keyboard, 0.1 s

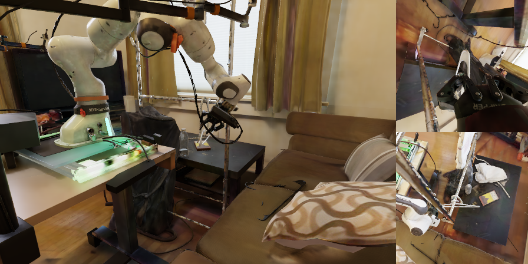R 33 308 1134, -54 78 30, -83 -56 -5, 40. Camera 596, 0 27 96, 100 0 0

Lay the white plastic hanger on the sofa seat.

> a2 f3 w1 x1
